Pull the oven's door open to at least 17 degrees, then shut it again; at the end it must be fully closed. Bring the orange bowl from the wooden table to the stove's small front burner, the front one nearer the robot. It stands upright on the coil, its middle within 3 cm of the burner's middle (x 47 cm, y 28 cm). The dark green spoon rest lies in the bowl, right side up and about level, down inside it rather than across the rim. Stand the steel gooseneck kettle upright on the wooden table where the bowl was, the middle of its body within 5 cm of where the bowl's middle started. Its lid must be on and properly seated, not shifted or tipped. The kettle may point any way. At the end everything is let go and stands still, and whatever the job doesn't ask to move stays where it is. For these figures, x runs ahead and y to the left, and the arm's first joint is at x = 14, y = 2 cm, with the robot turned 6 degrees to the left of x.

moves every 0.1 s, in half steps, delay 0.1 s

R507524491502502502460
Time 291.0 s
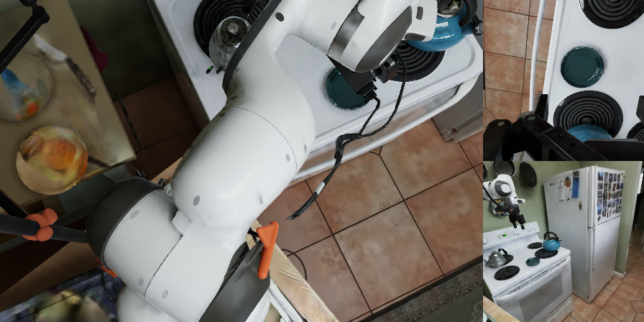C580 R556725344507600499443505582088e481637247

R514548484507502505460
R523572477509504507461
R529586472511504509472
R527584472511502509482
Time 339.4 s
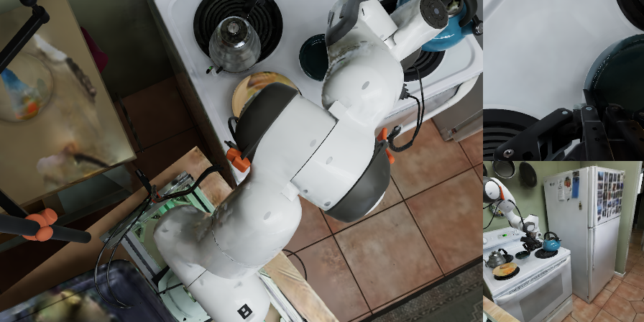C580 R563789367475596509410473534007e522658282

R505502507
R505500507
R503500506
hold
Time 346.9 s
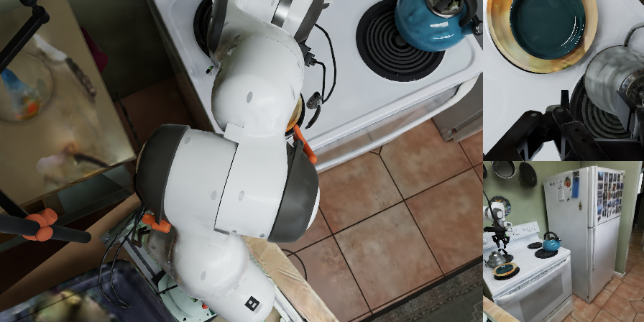C580 R513764369486599494411490544050e494642269

R469520601488504498500
R469522601488504498500
R472520596488504498500
R478520590488502498500
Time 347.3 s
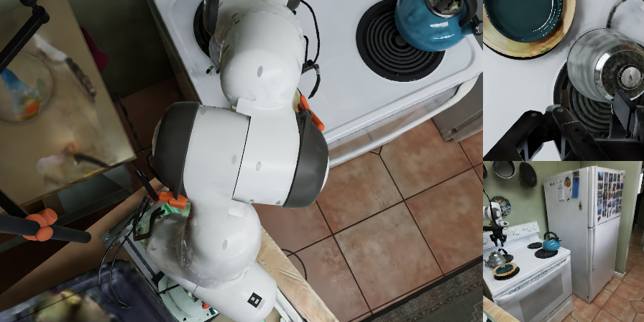C580 R506765382489599491411495546050e498648280

R482520579490502497500
R493518557492502499500
R496518549492502499500
R502516542492502499500
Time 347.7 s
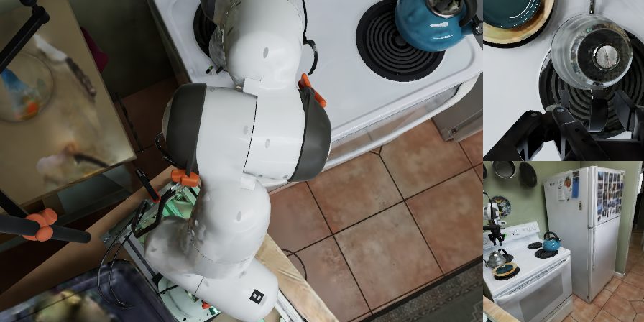C580 R502765391491599488412497547050e500652287

R501514540492502499500
R501514536494502499500
R500514534494500499500
R502516532494500499500
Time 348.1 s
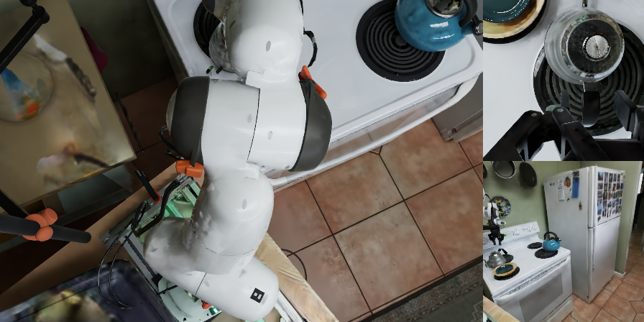C580 R501766395491599487412498548050e501655291

R502516530494500499500
R504516530494502499500
R507516523494502499500
R511514519494500499500
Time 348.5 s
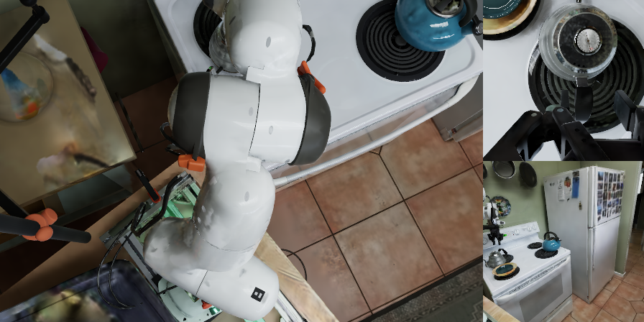C580 R499766398491599487412499548050e501657293

R512514515494500499500
R514514512
R511514511
R511514511
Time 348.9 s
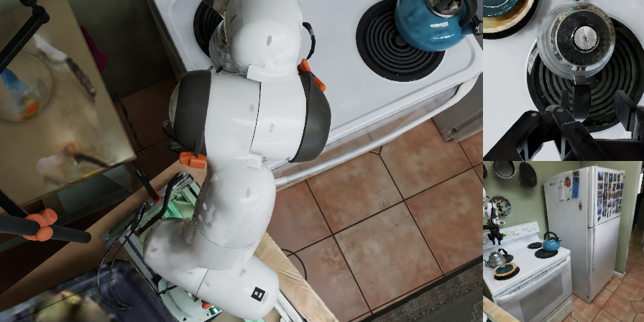C580 R499766399491599486413499549050e501658294

R510512511
R507510509
R503504506
hold
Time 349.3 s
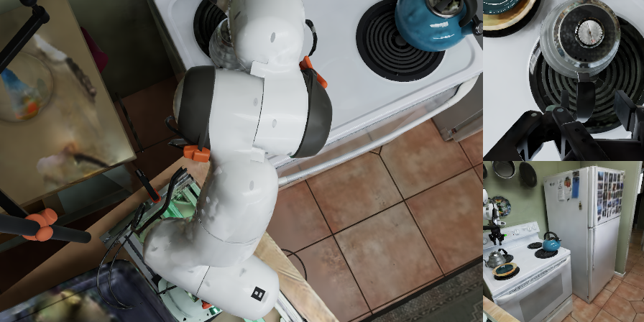C580 R500768400492598484413501549050e502660296

R500496500
R500494498
R499496496
R499498496
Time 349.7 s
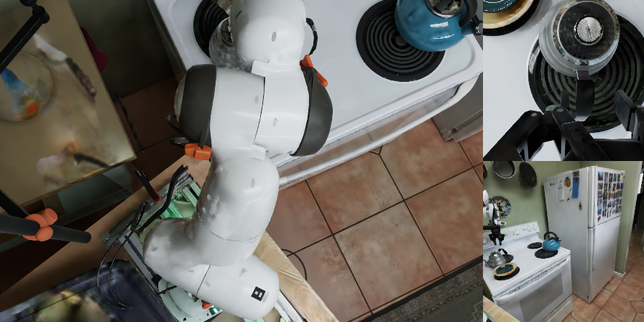C580 R500768401492598484413501549050e503661297

R499498496
R499498496
R499498496
R499498496
R499498496
R499524494
R499550494
R499576494
R498594502502498500500
R497602504
R497600506
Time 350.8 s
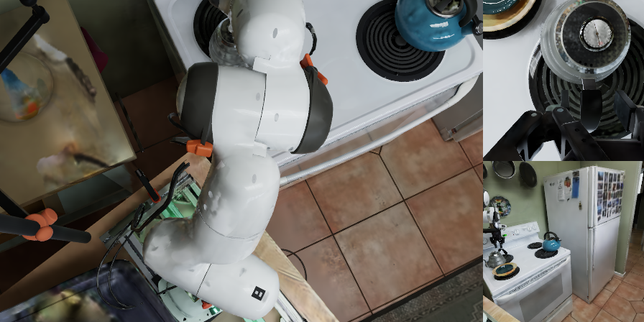C580 R500776399492598482412502548050e503663299

R494580503
R494562501
R492540497
R492526497
